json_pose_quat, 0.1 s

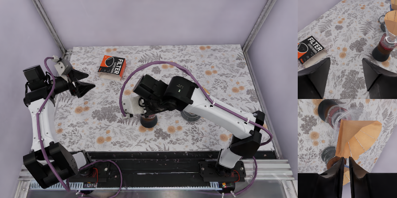R 196 -3 281, 38 33 -87, 85 25 46, 11. L 305 271 288, 57 -81 -14, -82 -57 -1, 60. Camera -181 9 953, 51 2 -86, 0 -100 -2
{"right": {"position": [0.196, -0.003, 0.281], "rotation": [0.060, 0.561, 0.787, 0.251], "gripper": 0.011}, "left": {"position": [0.305, 0.271, 0.288], "rotation": [0.300, 0.670, -0.352, 0.581], "gripper": 0.060}}

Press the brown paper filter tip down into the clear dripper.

{"right": {"position": [0.222, 0.013, 0.298], "rotation": [-0.008, 0.723, 0.632, 0.278], "gripper": 0.010}, "left": {"rotation": [0.300, 0.669, -0.352, 0.581]}}
